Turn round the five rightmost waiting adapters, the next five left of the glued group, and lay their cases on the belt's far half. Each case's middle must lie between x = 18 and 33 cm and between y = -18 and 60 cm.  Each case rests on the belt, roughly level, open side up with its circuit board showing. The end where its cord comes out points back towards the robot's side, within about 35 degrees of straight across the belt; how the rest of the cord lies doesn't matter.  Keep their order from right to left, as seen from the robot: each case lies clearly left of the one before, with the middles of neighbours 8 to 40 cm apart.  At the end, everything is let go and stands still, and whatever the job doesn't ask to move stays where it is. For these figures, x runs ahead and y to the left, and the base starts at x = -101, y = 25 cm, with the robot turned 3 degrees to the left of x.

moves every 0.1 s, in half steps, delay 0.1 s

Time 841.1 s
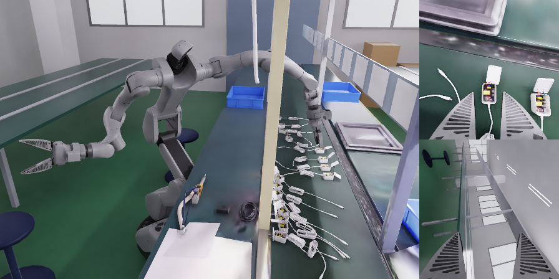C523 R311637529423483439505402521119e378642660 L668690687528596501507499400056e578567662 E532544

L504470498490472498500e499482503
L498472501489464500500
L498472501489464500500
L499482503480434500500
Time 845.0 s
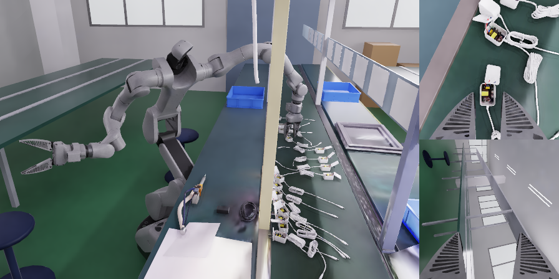C523 R311637529423483439505402521119e378642660 L633697732496599515597500524056e581559681 E532544

L501508502
L501508502
L500508500
L500508500
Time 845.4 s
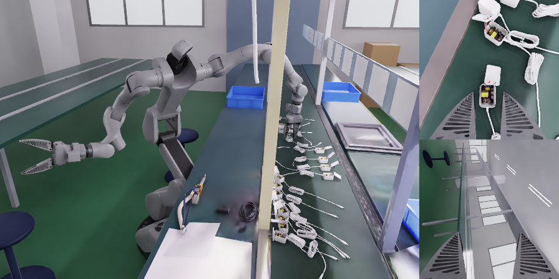C523 R311637529423483439505402521119e378642660 L633698732496599515597500524056e582560681 E532544

L500508500
L500508500
L499508498
L499508498
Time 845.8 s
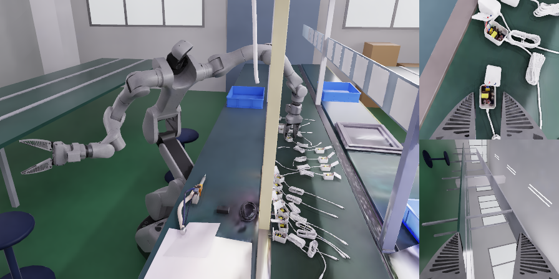C523 R311637529423483439505402521119e378642660 L633699733496599515597500524056e582561681 E532544

L500508500
L500508500
L502508499
L502506499
